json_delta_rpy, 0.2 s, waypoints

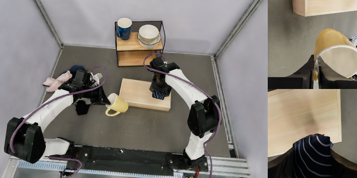R 342 -146 119, 25 -12 -96, -32 -95 4, 57. L 253 129 140, 26 -64 -72, 1 -74 67, 7. Camera -83 -14 921, 48 1 -88, 7 -100 2

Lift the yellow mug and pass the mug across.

{"right": {"position": {"x": 30.9, "y": 1.3, "z": -18.4}, "rotation": {"roll": 1.4, "pitch": 0.1, "yaw": 11.2}, "grip": 0.19}, "left": {"position": {"x": 60.3, "y": -36.4, "z": 40.3}, "rotation": {"roll": -23.3, "pitch": -1.6, "yaw": 1.2}, "grip": 0.00}}
